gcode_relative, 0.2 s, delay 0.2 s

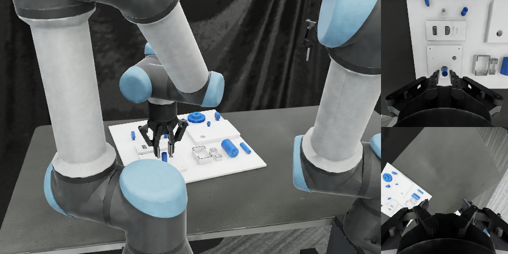R 322 -246 307, -1 0 -100, -67 -74 1, 85. L 363 179 67, 1 0 -100, 14 -99 0, 28. Camera -603 313 661, 86 -19 -47, -21 -98 0

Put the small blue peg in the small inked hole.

T2 G91 G1 X-0.4 Y0.2 Z2.1 A0.0 B0.0 C0.0 S28.0
